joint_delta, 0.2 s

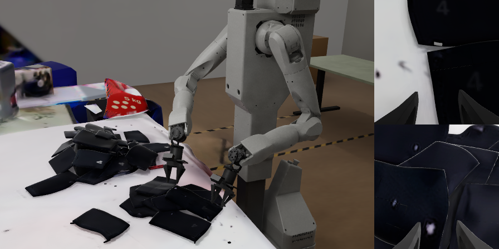R joints -46 -8 85 70 -66 -37 -16, 543 247 91, 31 49 -82, 78 -62 -8, 39. L joints -22 9 15 -104 36 46 -24, 411 439 58, 53 25 -81, 49 -87 5, 44. Torso joints -205. Base. Camera 1032 1757 935, -33 -88 -34, -94 35 0

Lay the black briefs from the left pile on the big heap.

R499502501497501502502499 L499499500501500498498499 B500500500
